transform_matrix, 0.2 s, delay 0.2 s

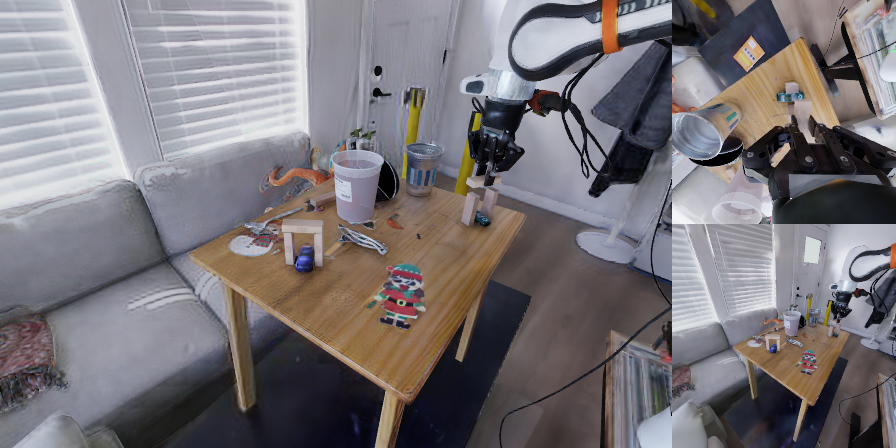R 460 -173 118, 1 0 -100, -83 56 -1, 24. Camera 339 587 433, 47 -71 -53, -83 -56 1
matrix: -0.562 -0.827 0.015 0.460 -0.827 0.562 0.004 -0.173 -0.012 -0.010 -1.000 0.118; gripper: 0.024

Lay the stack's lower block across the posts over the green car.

matrix: -0.520 -0.854 0.000 0.460 -0.854 0.520 -0.002 -0.191 0.002 -0.001 -1.000 0.114; gripper: 0.000
